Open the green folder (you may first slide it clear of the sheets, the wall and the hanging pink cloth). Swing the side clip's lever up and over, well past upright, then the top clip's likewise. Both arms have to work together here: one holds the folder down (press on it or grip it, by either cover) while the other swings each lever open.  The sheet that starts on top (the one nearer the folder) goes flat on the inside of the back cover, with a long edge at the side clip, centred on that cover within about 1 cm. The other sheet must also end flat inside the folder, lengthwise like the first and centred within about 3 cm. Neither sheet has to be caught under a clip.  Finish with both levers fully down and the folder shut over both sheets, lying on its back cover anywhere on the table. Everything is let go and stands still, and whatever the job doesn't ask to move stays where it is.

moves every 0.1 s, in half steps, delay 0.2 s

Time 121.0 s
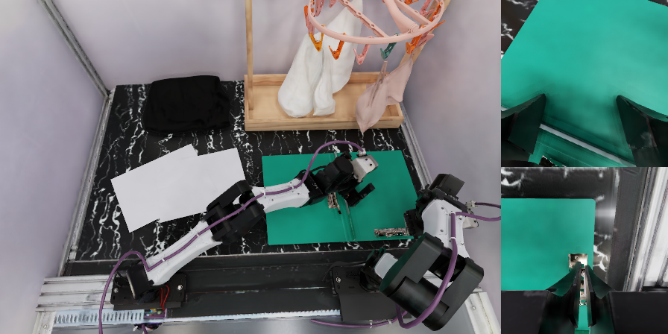C561 R617716312541591500504499400006 L585720356582543537542499409091

R499492503 L493534498498500507500
R501492504 L493534498498500507500
R501494504 L493534498498500507500
R504494505 L493534498498500507500
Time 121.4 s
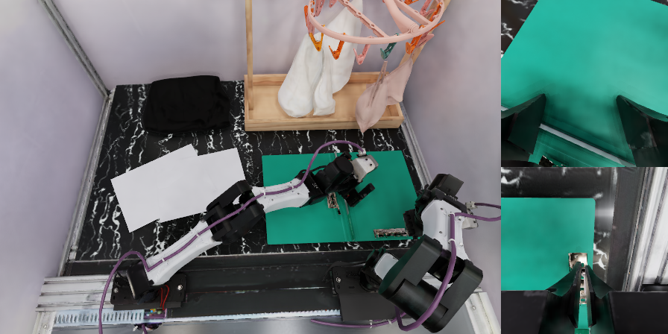C561 R616716312541591500503499400006 L585720356582543537542499409091

R504494505 L493534498498500507500
R504496505 L494534500498500507500
R504498505 L494534500500500506500
R506498504 L493534498500500506500
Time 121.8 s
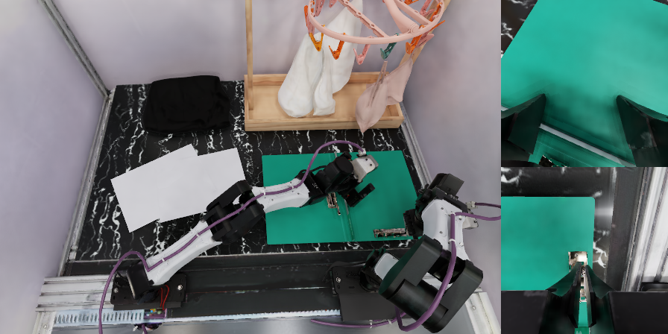C561 R616715312540592500503498400006 L585720356582543537542499409091

R506498504 L493534498500500506500
R506498504 L494534500498500507500
R504498505501500497514 L494534500498500507500
R504498505501500497513 L494534500498500507500
R504500505501500497511 L493534498500500506500
R499506498 L496530500
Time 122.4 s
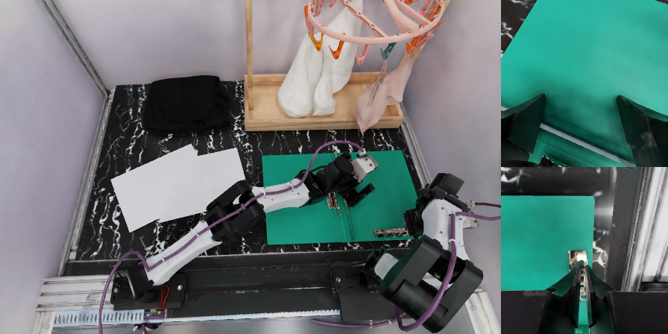C561 R616715312540592500503499400012 L585720356582544537541499409091

R498510494 L496530500
R498510494 L496532500
R496514495498502511500 L496532500
R496518495497502525500 L496532500
R495522493497500536500 L494532500
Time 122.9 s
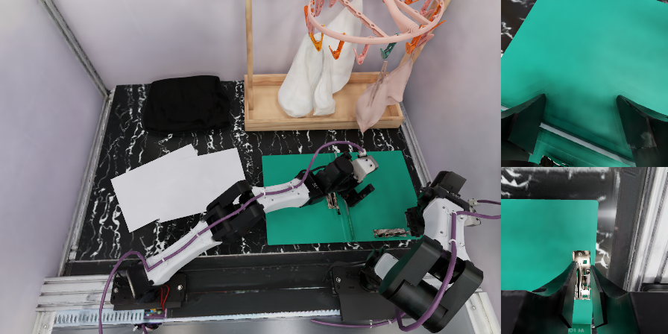C561 R617714313541591501504500400018 L585720356582544537541500409091

R494516502501500540500 L494530500
R493506509503496542500 L494532500
R487504511504496543500 L494532500
R486502508505496535500 L494532500
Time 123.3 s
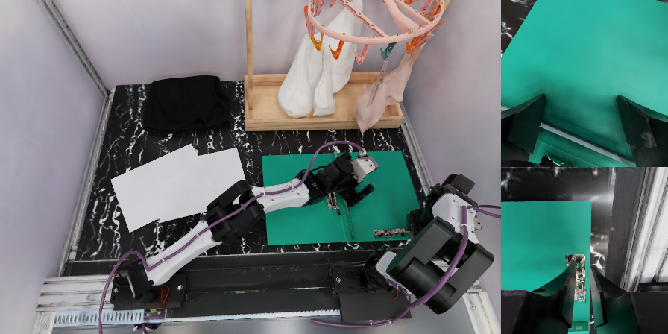C561 R618717311529596497502496400018 L585720356582544537541500409091

R483500505505496524500 L496532500
R480496504506498515500 L496532500
R484494502504498511500 L494532500
R488494502504500509500 L496530500
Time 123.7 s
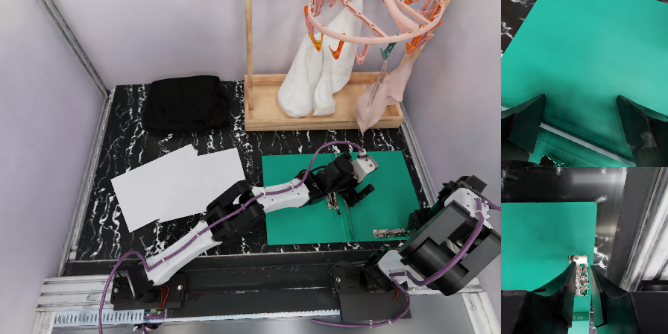C561 R618719312517599497504496400018 L585720356582544537541500409091

R488494502504500509500 L496532500
R492494501503502507500 L496532500
R496496501 L494532500
L496530500
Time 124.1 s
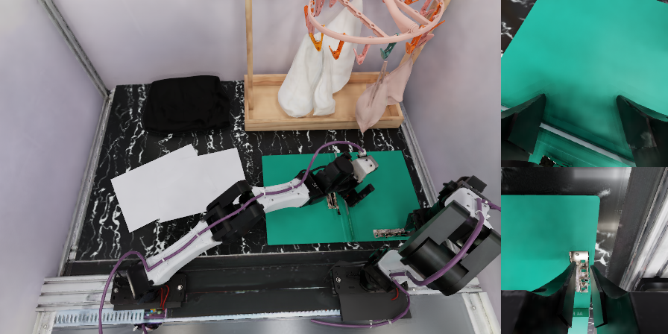C561 R616718312514599498505498400018 L585720356582544537541500409091

L496532500
L496532500
L494532500
L494532500
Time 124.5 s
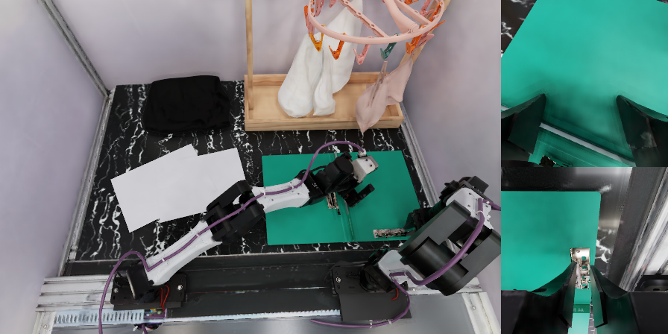C561 R616718313512599499504499400018 L585720356582544537541500409091

R499500496 L496532500
R495500491 L496532500
R495500491 L496532500
R495500491 L496532500
R493502494499500498495 L494532500
R493502494499498498495 L494532500
R493504494500498500494 L494532500
R493506492498500501495 L496532500
